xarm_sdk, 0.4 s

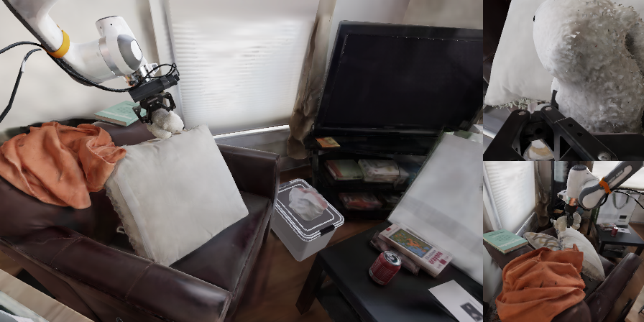R 656 154 439, 26 -16 -95, -79 54 -30, 72. Camera 50 -383 762, 80 28 -54, 36 -93 4
arm.set_servo_cartesian([655.9, 153.7, 438.5, -162.7, 0.9, -124.3])
arm.set_gripper_position(691)

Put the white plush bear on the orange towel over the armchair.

arm.set_servo_cartesian([653.7, 154.1, 437.5, -162.7, 0.9, -124.3])
arm.set_gripper_position(306)
